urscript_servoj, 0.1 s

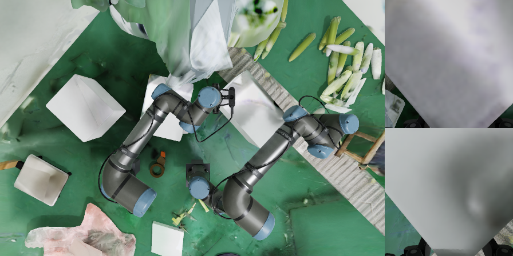R joints -131 -111 -69 -103 103 -135, 390 -686 542, -2 34 -94, 100 3 -1, 60. L joints -126 -121 -59 -81 80 50, 495 -339 544, 0 -25 -97, -100 -4 1, 63. Camera 452 -213 1565, -10 0 -99, 1 -100 0
servoj([-2.2875, -1.9386, -1.2107, -1.8017, 1.7902, -2.3500]) # right
rq_move(80) # right
servoj([-2.2052, -2.1091, -1.0359, -1.4189, 1.4013, 0.8805]) # left
rq_move(71) # left

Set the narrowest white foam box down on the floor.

servoj([-2.2985, -1.9564, -1.2135, -1.7839, 1.7926, -2.3630]) # right
rq_move(107) # right
servoj([-2.2210, -2.1261, -1.0395, -1.3878, 1.3985, 0.8671]) # left
rq_move(98) # left
